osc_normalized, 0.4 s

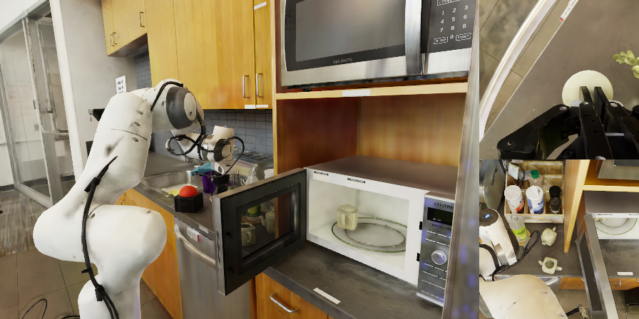R 616 307 68, -3 11 -99, 92 38 1, 10. Camera -231 -559 504, 74 65 -19, 65 -76 -4

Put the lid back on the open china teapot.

[-0.115, -0.317, 0.119, -0.002, 0.003, 0.053, 1.00]
